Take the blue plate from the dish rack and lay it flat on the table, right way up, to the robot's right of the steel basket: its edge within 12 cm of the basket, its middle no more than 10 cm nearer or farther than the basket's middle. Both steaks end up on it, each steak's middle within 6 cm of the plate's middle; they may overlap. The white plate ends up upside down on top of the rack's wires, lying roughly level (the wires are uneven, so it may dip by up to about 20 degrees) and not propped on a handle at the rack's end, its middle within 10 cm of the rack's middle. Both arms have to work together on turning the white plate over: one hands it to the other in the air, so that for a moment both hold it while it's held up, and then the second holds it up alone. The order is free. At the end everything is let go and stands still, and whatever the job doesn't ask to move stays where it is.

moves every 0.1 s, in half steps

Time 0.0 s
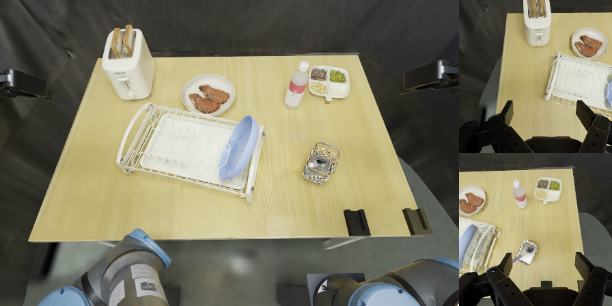C561 R588583330499587549600501500088 L405585330499588548600501501088

R485508502497502495500 L498498508498500501500
R469516506494506490500 L498496516
R430536512485512479491 L492490537492500506487
R402552517479518471491 L490486551490500508487
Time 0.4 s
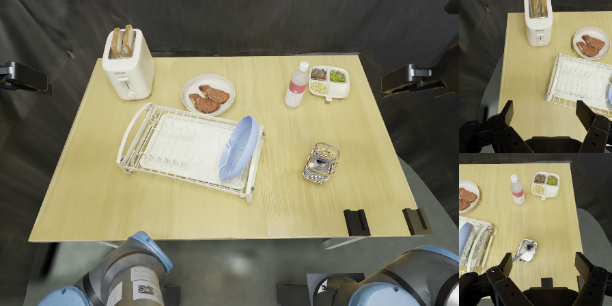C561 R583586330506589545600495496088 L404585332498589546600502502087

R376562520475520464484 L488484565487500511477
R372564521473522462492 L488484567487498511489
R369564522473522462486 L487482569486498513479
R369566522473522462492 L485482569484498512489
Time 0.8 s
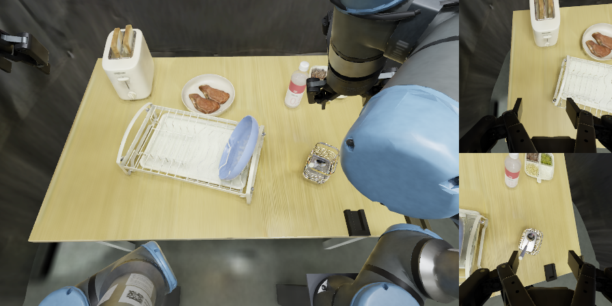C561 R557599335536590524593467485069 L401581346490592537599510502059

R369566522473522462486 L485482571485500510479
R368566520471522461492 L487482571485500510489
R368566520471522461486 L491486556489500509485
R368566520471522461492 L493490540492500508494
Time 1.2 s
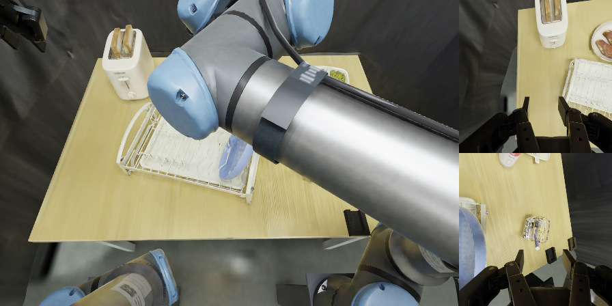C561 R532611338560580501579442481055 L399578358483594529599517501041

R368566522473522462486 L495496517495500503495
R368566522473522462492 L497498510
R392554516477518469489
R418542513482514476500
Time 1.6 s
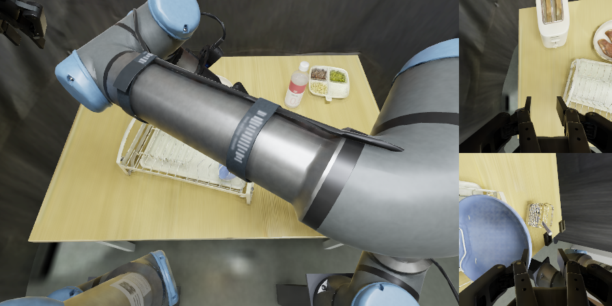C561 R511622342575564481562423483042 L399578359483595527598518500038

R459520505491506487500
R482510504497502495500
hold
hold
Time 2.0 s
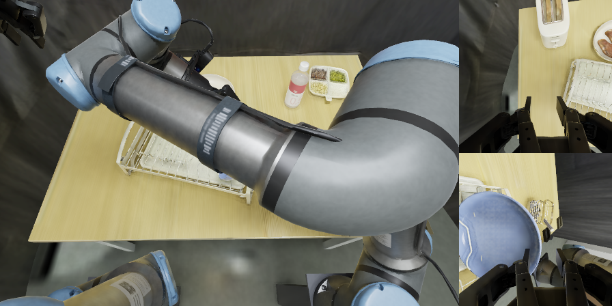C561 R507624343577560478558420484040 L399578359483595527598518500038

hold
hold
R507504498
R514512494501500498500
R529528485499498496494
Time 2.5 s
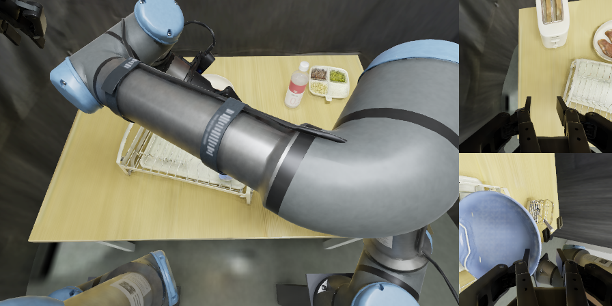C561 R509626342577560478558420484040 L399578359483595527598518500038

R541538480498496493494
R542538482499496496491
R539532488
R527522493
